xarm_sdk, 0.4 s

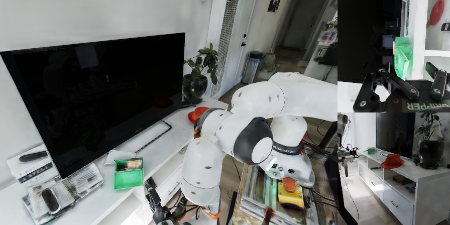R 448 331 28, 90 -44 6, 5 -4 -100, 87. Camera 148 678 744, 42 -73 -54, -86 -51 3
arm.set_servo_cartesian([448.2, 331.3, 27.7, -86.5, -1.0, -116.0])
arm.set_gripper_position(849)

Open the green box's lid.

arm.set_servo_cartesian([450.3, 330.9, 30.4, -86.3, -1.3, -115.1])
arm.set_gripper_position(844)
